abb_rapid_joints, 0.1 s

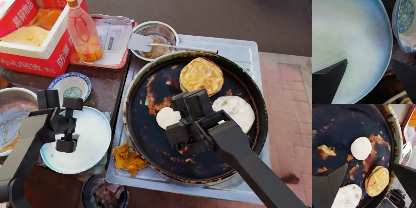R joints 18 92 72 -35 0 -91, 395 -119 144, 54 19 -82, 78 27 57, 86. L joints 3 115 84 -36 8 -73, 466 246 55, 40 -12 -91, 87 -25 41, 85. Camera 152 -3 753, 46 -6 -89, -13 -99 0
T_ROB_R: MoveAbsJ [18.1,91.6,71.6,-34.9,-0.5,-90.6], vmax, fine, tool0;
T_ROB_R: g_MoveTo 86.0;
T_ROB_L: MoveAbsJ [2.8,114.7,84.3,-36.4,8.0,-72.9], vmax, fine, tool0;
T_ROB_L: g_MoveTo 85.3;

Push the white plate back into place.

T_ROB_R: g_MoveTo 85.6;
T_ROB_L: MoveAbsJ [2.8,114.0,86.8,-39.6,8.1,-72.7], vmax, fine, tool0;
T_ROB_L: g_MoveTo 86.0;
